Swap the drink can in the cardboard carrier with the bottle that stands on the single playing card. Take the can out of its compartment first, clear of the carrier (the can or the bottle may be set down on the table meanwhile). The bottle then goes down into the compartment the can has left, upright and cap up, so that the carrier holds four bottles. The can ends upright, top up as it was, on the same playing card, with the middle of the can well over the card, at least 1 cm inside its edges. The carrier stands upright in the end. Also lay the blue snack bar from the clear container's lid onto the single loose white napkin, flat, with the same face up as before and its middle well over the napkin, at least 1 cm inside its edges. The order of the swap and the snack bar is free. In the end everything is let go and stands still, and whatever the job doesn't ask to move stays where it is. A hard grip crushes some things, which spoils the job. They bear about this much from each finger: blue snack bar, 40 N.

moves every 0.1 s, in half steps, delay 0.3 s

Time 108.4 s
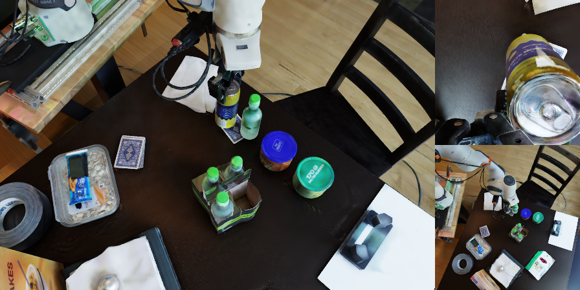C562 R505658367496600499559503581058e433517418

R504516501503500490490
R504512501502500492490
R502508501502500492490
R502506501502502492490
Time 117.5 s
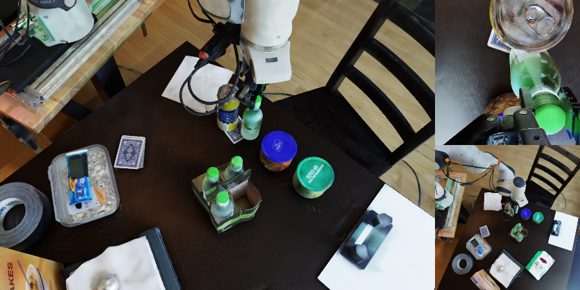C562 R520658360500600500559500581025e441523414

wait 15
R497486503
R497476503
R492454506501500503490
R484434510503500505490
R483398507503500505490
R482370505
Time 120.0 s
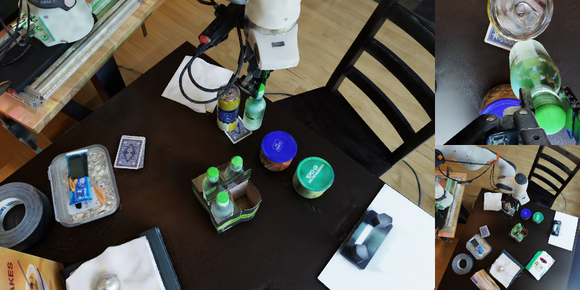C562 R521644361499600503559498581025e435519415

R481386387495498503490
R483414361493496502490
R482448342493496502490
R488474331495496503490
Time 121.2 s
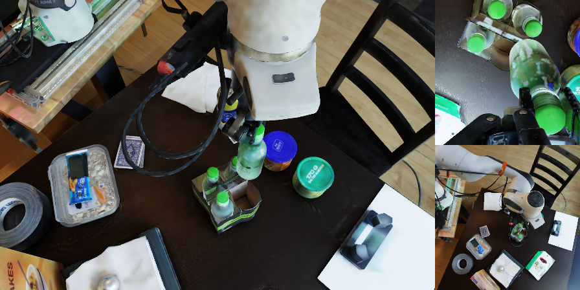C562 R513612312501600501559499581025e434524401

R510500488
R507500492
R507500492
R504502493
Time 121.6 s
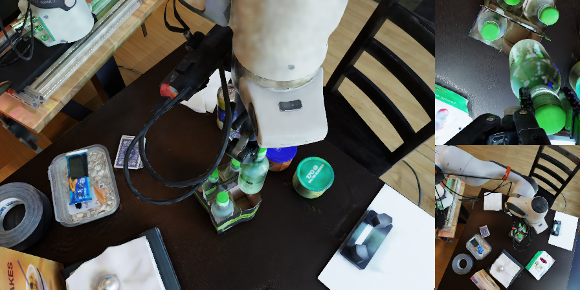C562 R514613307500600501559499581025e437529397

R502502494
R501502496
hold
hold
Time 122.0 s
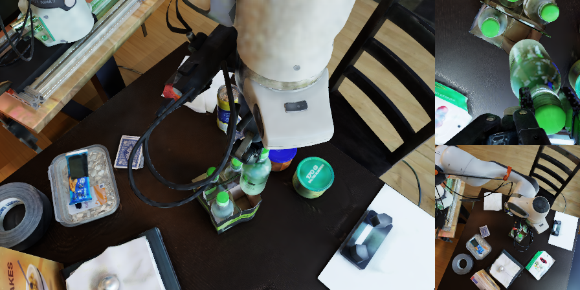C562 R515613306500600501558499582025e438530397

hold
hold
hold
R497514503
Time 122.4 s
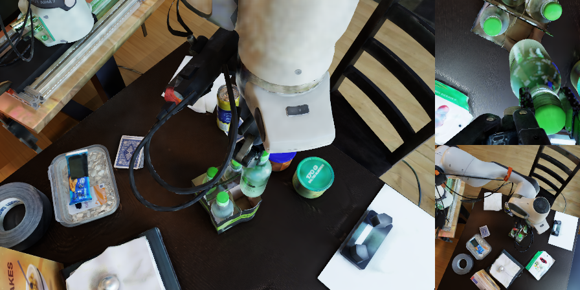C562 R515613305500600500557500582025e438530396

R494526505
R494548505
R492566504
R495574503
R497576501
R497562501
R499546502
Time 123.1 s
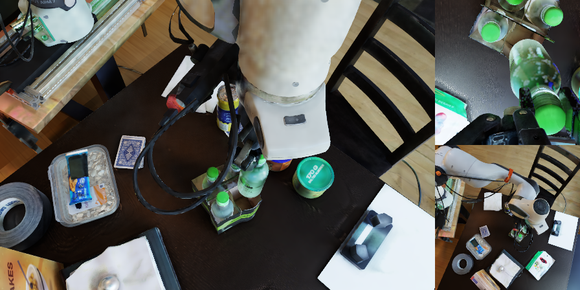C562 R514618306498600502558500582025e439532396

R499534502
R501528503
R501526503
R501528503
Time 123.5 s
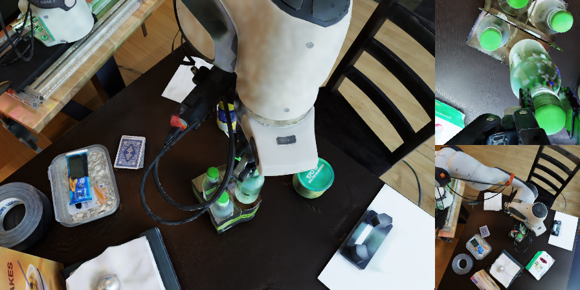C562 R514627306498600502558500582025e441534395

R501530503
R501532503
R501546503
R503558503
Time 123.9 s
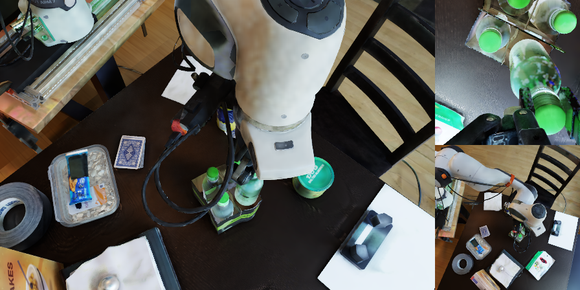C562 R514630306498600502558500582025e441534395

R503578503
R503588503
R503578503
R503570503
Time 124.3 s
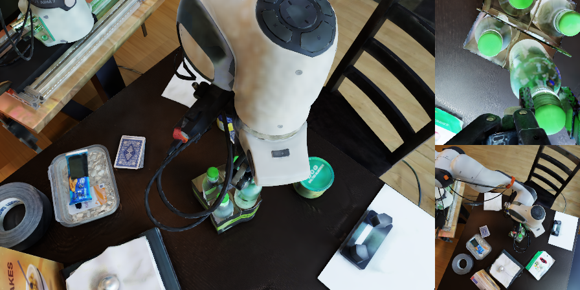C562 R514636306498600501558500582025e442536394

R503556503497500495490
R503546505497500495490
R503538505498500493490
R503534505498500493490
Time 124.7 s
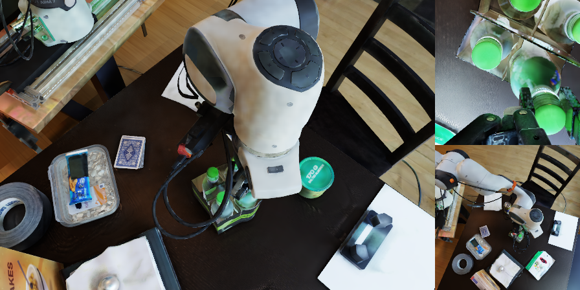C562 R514647306497600501558501582025e445540393

R501528504498500493490
R500526506
R500524506
R500524506
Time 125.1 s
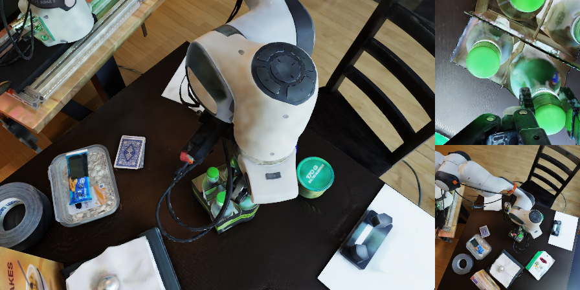C562 R514652306497600501558501582025e446542392

R500524506
R500518506
R500514506
R501510504
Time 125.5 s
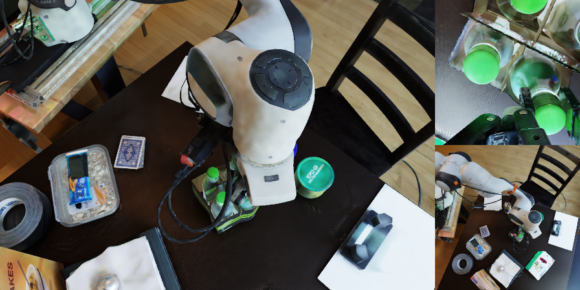C562 R514655306498600501558501582025e446543392

R501508504
R501506504
R498504506
R496500505
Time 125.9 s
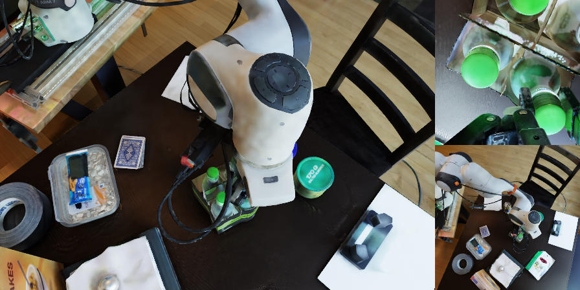C562 R514656306498600501558501582025e447544392

R496498507
R496498507
R498498506
R498498506
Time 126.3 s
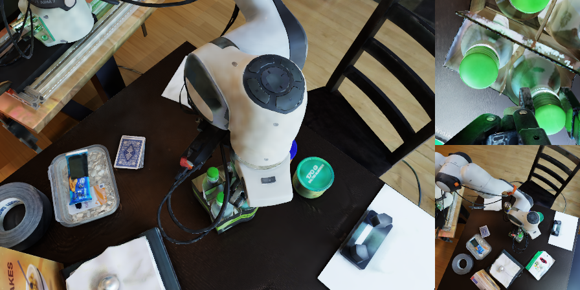C562 R514657306500600500558500582025e446543391

R499498504
hold
hold
hold
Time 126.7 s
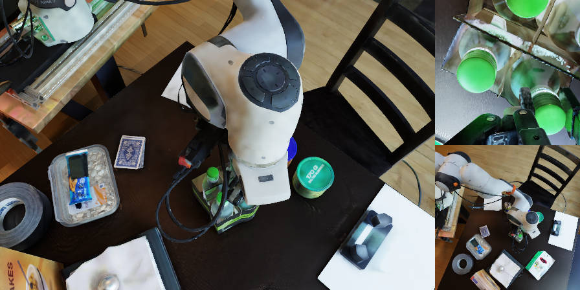C562 R514657306501600500558499582025e445542391

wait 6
R499498497501500503519
R499498497501500503519
R499498497501500503519
R498500499501500503512
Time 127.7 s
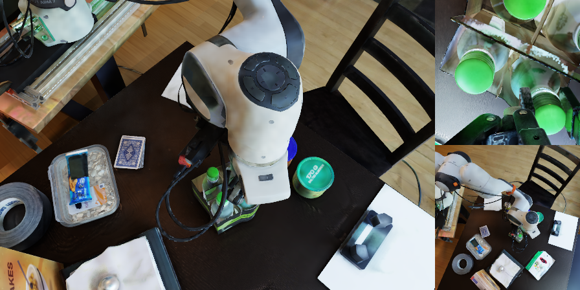C562 R514657307501600500558499582025e445542391

R496490501
R496480501
R492446504503500505500
R489414507503500505500
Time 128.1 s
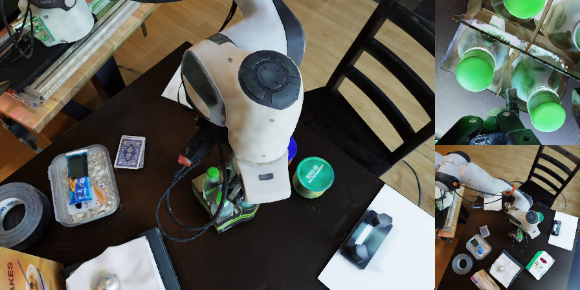C562 R514656307501600500558499582044e445541392

R463400510501504504500
R438400512497508501500
R393430521497520501500
R355462536497528501500
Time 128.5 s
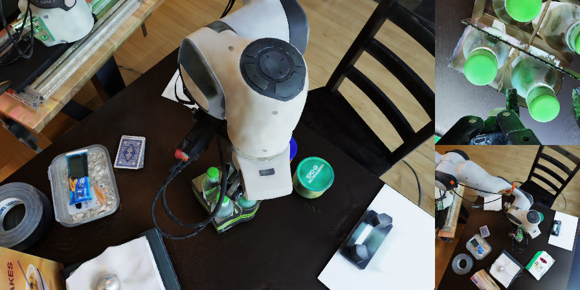C562 R513649307499600502557499582044e443538393

R330492548498536499500
R324512554496540499500
R323524558496544499500
R326528561494546498500
